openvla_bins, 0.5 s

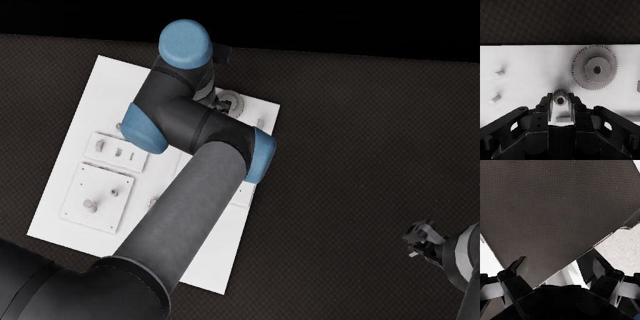R 270 150 791, 1 29 96, 75 63 -20, 85. L -80 -89 1145, 0 28 96, 96 28 -8, 22. Camera 1111, 0 -28 -96

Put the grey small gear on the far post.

128 128 128 128 128 128 255 128 126 123 128 128 128 0
